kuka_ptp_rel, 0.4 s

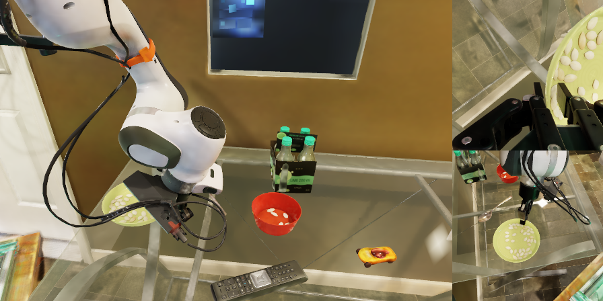R joints 13 23 3 -136 46 143 -54, 408 198 20, -24 41 -88, -44 76 47, 22. Camera 341 -380 543, 33 79 -52, 93 -38 1

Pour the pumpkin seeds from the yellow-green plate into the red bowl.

PTP_REL {A1 -0.06, A2 -0.22, A3 0.00, A4 -0.03, A5 0.04, A6 -0.34, A7 -0.09}
GRIP(20.4)
